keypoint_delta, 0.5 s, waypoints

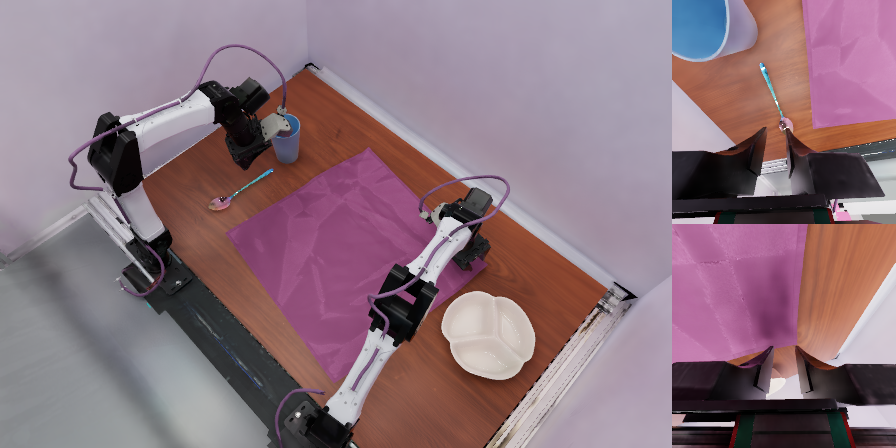R 343 1154 581, 27 94 19, 76 -33 56, 33. L -229 1057 818, 21 97 16, 38 7 -92, 26. Camera 1192, 0 86 51, 100 0 0

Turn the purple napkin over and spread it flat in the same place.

R500500500497502497503499502 L564460512487504510510489524
